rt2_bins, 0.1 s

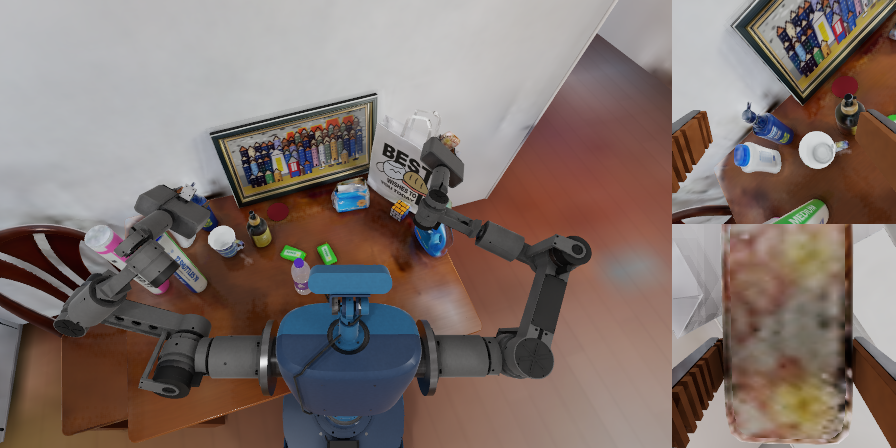R 623 -318 381, 91 -30 -30, 42 76 49, 54. L 374 398 458, 77 -2 -63, -34 -85 -40, 68. Camera -141 26 1219, 50 0 -87, 0 -100 0

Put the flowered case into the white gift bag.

0 128 128 128 128 128 128 0 128 128 128 128 128 128 0
